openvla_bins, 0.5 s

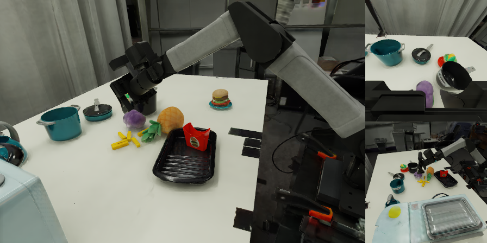R -174 -55 749, -62 22 76, 58 -53 62, 74. Camera 380, -4 -88 -47

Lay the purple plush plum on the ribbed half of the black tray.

128 128 128 128 127 129 254
